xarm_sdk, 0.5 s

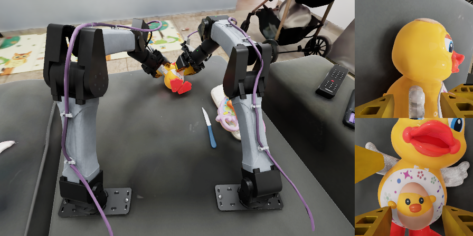R 504 -45 88, 2 64 -77, 35 -73 -59, 45. L 521 37 82, 36 -55 -75, 30 -69 65, 39. Camera -63 6 529, 57 -4 -82, -3 -100 3
right.set_servo_cartesian([504.0, -44.7, 87.7, -142.6, -14.0, 15.6])
right.set_gripper_position(408)
left.set_servo_cartesian([521.4, 36.8, 82.3, 139.0, -4.7, 27.6])
left.set_gripper_position(361)

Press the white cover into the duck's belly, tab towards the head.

right.set_servo_cartesian([502.8, -57.0, 100.7, -142.1, -14.6, 15.4])
right.set_gripper_position(402)
left.set_servo_cartesian([517.0, 47.5, 96.4, 138.8, -5.3, 27.7])
left.set_gripper_position(367)
